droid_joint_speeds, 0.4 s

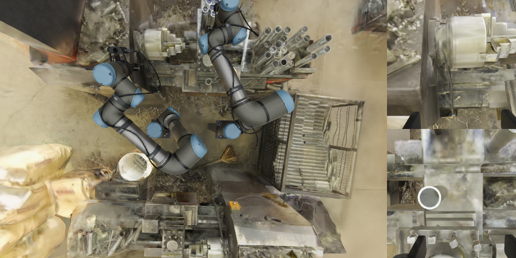R joints -64 -103 -81 -81 90 25, 608 -135 1218, 10 2 -99, 1 -100 -2, 88. L joints -46 -54 -110 -85 72 41, 377 339 1341, 48 0 -88, -1 -100 0, 88. Camera 71 12 2145, -6 -1 -100, 1 -100 1

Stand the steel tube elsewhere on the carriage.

[0.07, -0.42, 0.24, 0.00, 0.06, 0.08, 0.00, 0.00, 0.00, 0.00, 0.00, 0.00, 0.00, 0.00]
